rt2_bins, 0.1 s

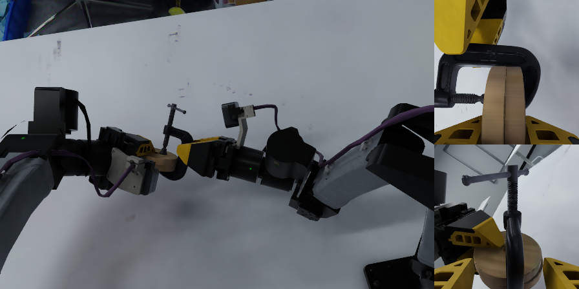R 273 68 132, 48 87 -5, 48 -31 -82, 50. L 269 143 123, 15 -73 -67, -73 38 -57, 23. Camera -59 79 806, 44 -8 -90, -19 -98 0

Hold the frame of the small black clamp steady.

0 128 128 128 128 128 127 120 128 128 128 128 128 128 255
